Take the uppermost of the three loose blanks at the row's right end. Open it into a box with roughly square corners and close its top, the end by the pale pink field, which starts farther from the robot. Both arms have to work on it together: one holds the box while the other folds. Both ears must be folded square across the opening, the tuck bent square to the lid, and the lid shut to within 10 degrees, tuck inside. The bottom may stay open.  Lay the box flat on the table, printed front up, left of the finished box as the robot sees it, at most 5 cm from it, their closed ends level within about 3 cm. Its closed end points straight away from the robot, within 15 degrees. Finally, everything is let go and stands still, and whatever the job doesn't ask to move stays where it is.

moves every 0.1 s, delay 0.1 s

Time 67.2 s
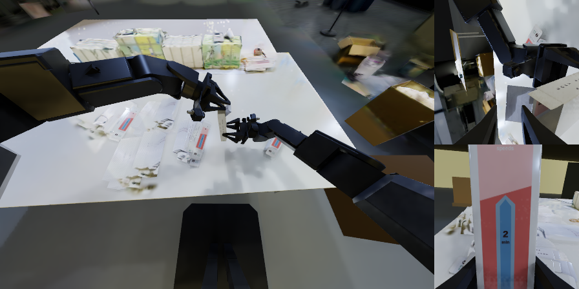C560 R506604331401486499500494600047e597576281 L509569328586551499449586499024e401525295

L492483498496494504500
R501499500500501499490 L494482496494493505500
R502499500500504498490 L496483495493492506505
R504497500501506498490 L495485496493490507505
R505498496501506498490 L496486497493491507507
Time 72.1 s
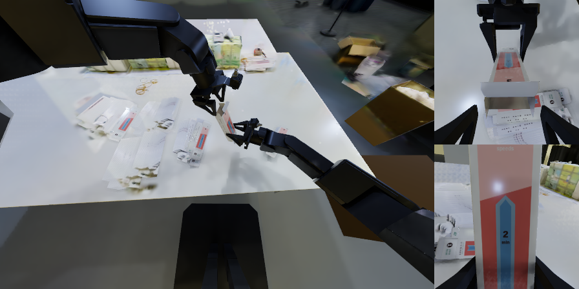C560 R513604330409509540539487591047e610583258 L502574331534594498460513409063e420504306

hold
hold
L500500500500500500487
L500501500500500500487
L500501500500500500480
L501501500500500500489
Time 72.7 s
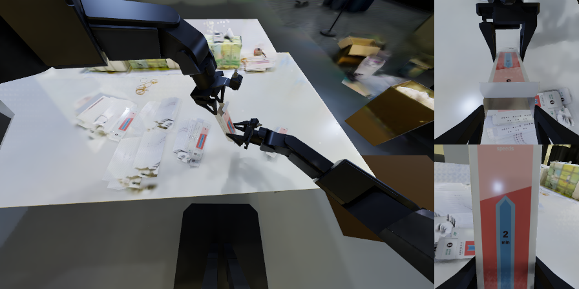C560 R513604330409509540539487591047e610583258 L502575331534594498460513409047e420505306

L501501500500500500484
L501501500500500500492
L502502500500500500495
L502504500
L503505499
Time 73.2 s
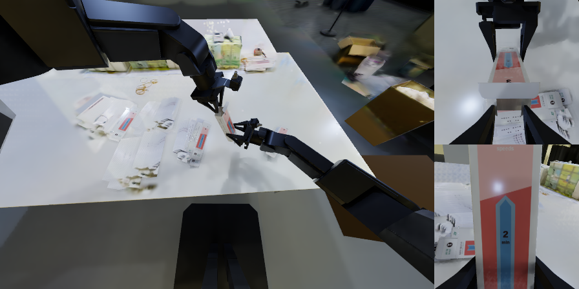C560 R513604330409509540539487591047e610583258 L502576331534594499460513409028e420505306

L504505499
L504504499
L504504499
L503503500
L503502500
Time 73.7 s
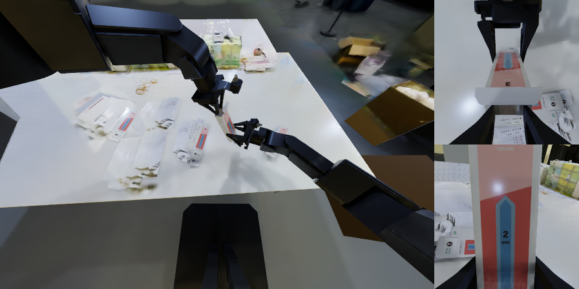C560 R513604330409510541539487591047e610583258 L502577331534594499460513409028e420506307

L503501500
L503501500
L503500500
L502500500
hold
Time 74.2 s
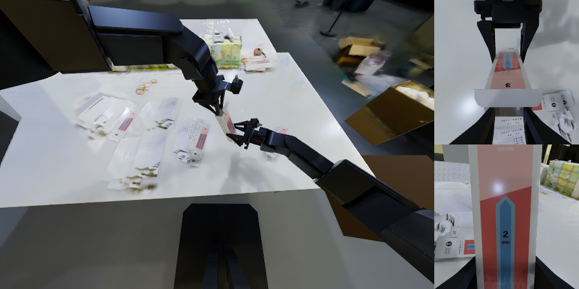C560 R513604330409510541539487591047e610583258 L503578331534594499460513409028e420507307

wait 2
L499494499
L497488500
L495476500
L492466501501499501500
L496462503506498506500
L503466499508499511500
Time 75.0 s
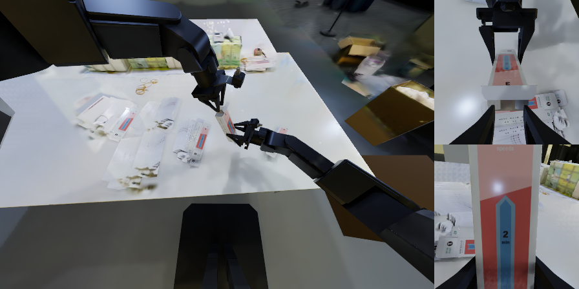C560 R513604330409510540539487591047e610583258 L503572331532595498461511408028e422502307

L511477489507500514500
L521483485508501516500
L524491483507502516500
L523496485506501514500e540483506
L514498490504501509500e525489503
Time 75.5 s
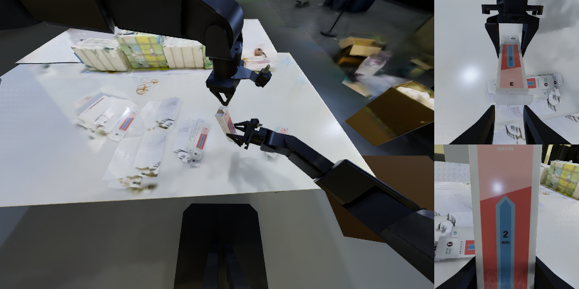C560 R513604330409510540539487591047e610583258 L510565327507599510462512408028e435490308

L508502494502501504500
L503505498502500503500
L503506499502500503500
L504505498502501503500
L504504498e512494500
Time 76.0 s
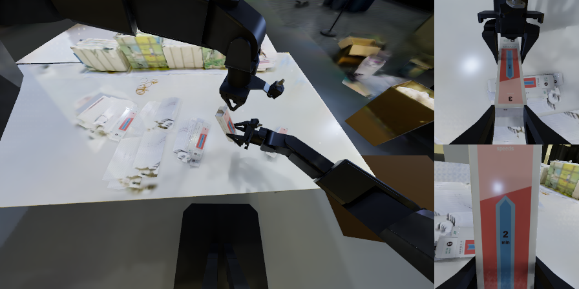C560 R513604330409510540539487591047e610583258 L515568325500599514461513409028e444489310

L501505500e508494499
L498504502
L499502502
L499503502
L499501502
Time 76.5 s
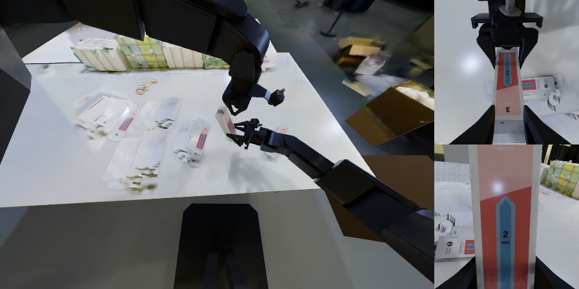C560 R513604330409510540539487591047e610583258 L516572324498599514460512409028e448489310

hold
L498498502
L498497502
L498497502
L498498502
L499498502
L498498502
L499497502
L499498501
hold
L495500503
L490500505
L486500507
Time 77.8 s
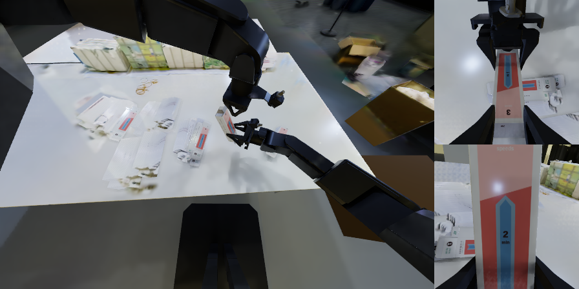C560 R513604330409510540539487591047e610583258 L516573324498599515459513410028e448490310

L483500509
L483500508
L486500507
L489500505
L491500505
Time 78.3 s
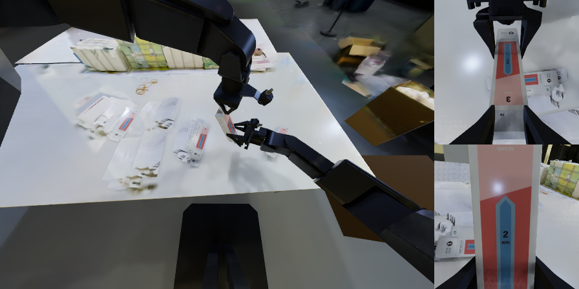C560 R513604330409510541539487591047e610583258 L510573327498599515459513410028e443490310

L492500505
L491500506
L492500505
L493501505
L492502504
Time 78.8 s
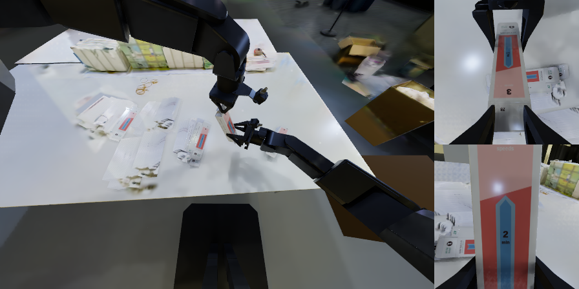C560 R513604330409510541539487591047e610583258 L507573328498599515459513410028e441490309

L493501504
L495500503
L497500502
L498500501
L498500501
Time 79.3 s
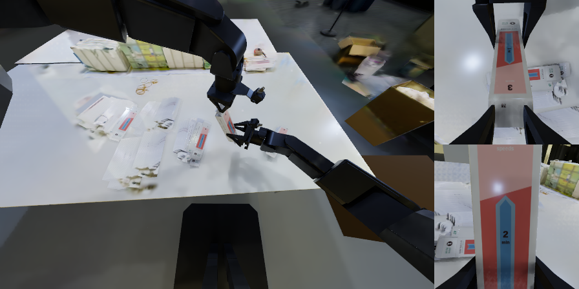C560 R513604330409510541539487591047e610583258 L506574329498599515459513410028e440490309

L498500501
L498500501
hold
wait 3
L498503500
L497505500
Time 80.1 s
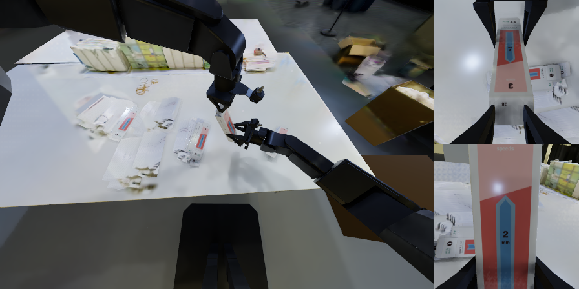C560 R513604330409510541539487591047e610583258 L506574330498599515459513410028e439490309

L495506501
L495506501
L496505502
L497505502
L498506502
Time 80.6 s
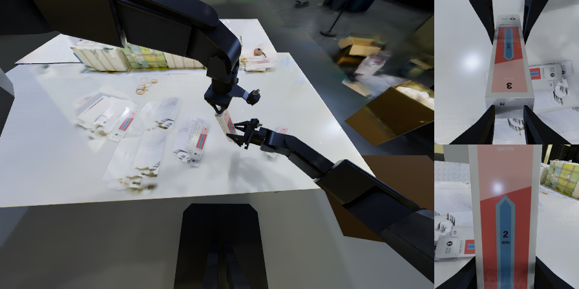C560 R513604330409510541539487591047e610583258 L504576330498599515460513410028e438492309

L499506501
L499504500
L499503499e498506501
L499503499e498506501
L500502499
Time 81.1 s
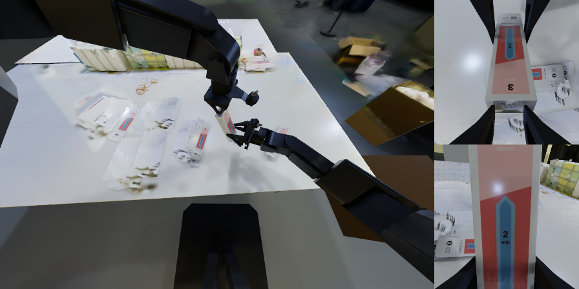C560 R513604330409510541539487591047e610583258 L504577331499599515460514410028e438493310

hold
hold
hold
L498496500
L495492500
R503500500498502499490 L489482502
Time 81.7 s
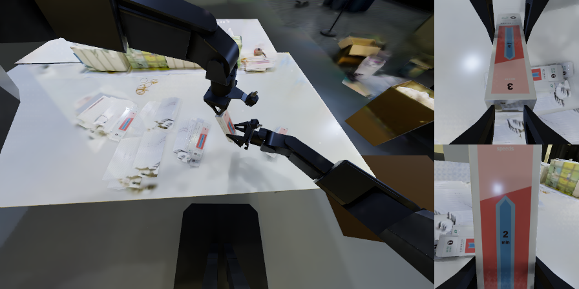C560 R513605330409510540539487591047e610583258 L503578331499599515459513410028e436494309

R506501500496504498490 L485472503
R512500501493507496490 L477469503502499497500
R518503499489510494490 L471470502503500495500
R515503498493507496490 L478480497501501496500
R510501497494506497490 L479485495501501495500
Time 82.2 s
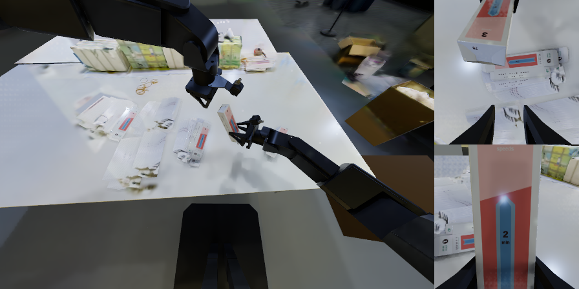C560 R517604331415519548548494587047e612584255 L490571332500599514463513408028e425490305

R509503500491508496490 L476486494502502492500e460505482
R511502498491508496490 L468486492502502491500e450508475
R508502498495505497490 L478489496501499493500
R507502499494505497490 L482496492499501494500
R508504500491508496490 L481494490500504492500
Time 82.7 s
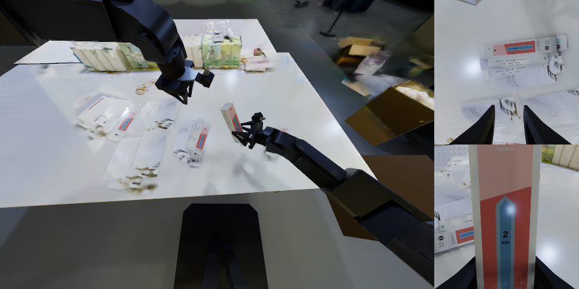C560 R520604331422529555558501582047e613584251 L476567332510598515465518408028e406493295

R508503499491508496490 L469492492501501491500
R503502497494504498490 L474493495501499494500
R504502498494506498490 L480493494501501493500
R507503500491509496490 L479493493501503492500
R505502498491508497490 L472492493500500491500
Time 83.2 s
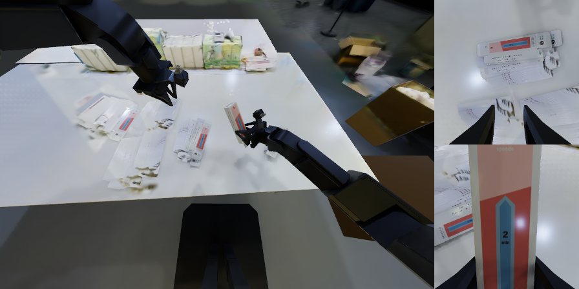C560 R526606332433543561569506572047e613585249 L464566330522596515465522409028e393496286

R503501498489509497490 L473493496501499493500
R506502499486512496490 L482493498501500495500
R505501499487512496490 L494493499501501497500
R504501499487512496490 L499494502e496504497
R507502500487512495490 L503494503e499503500
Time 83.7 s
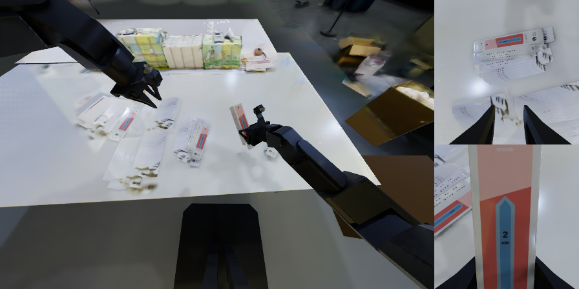C560 R531608332451562561583514554047e609588249 L454566327530594514467524409028e384500276

R507500501487512495490 L503495502
R512501504488512494490 L502494502
R512502505488512495490 L502494502
R516507503487513494490e489502511 L502494502
R517509504487513494490 L502495501
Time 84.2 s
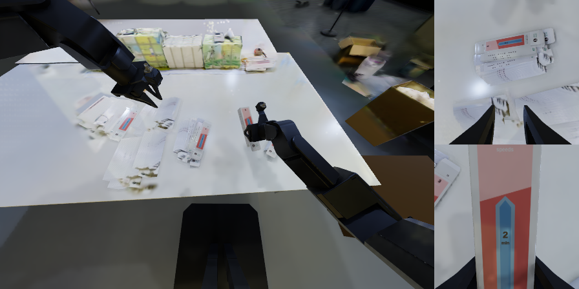C560 R538611332472580553595514529047e604590253 L455566327531594514466525409028e384501276

R517511504486513495490 L501497501
R522512505486513493490 L501498500
R520513505486513493490e501487523 L501498500
R516513505488511494490e503485524
R512511503491506495490
